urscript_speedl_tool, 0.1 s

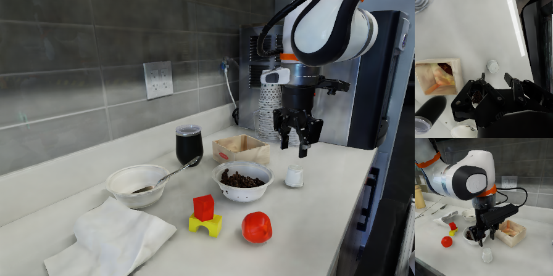R 211 242 596, 0 100 3, 44 2 -90, 56. Camera 339, -1 32 95, 100 4 0

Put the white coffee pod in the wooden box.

speedl(in_tool([0.002, 0.006, -0.001, -0.01, 0.06, -0.05]), a=5)
rq_move(85)
